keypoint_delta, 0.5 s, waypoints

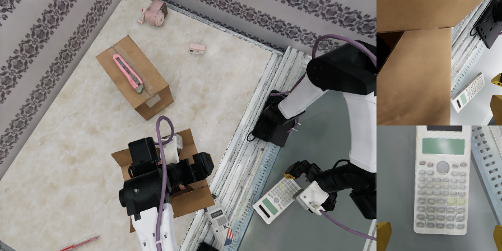R 343 691 -62, -33 90 -27, -64 -1 77, 92. L 0 595 7, 51 82 24, 79 -56 23, 92. Camera 767, -2 98 21, 100 2 0

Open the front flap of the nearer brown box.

R500500500503500497498500504 L517459504504498500500503489
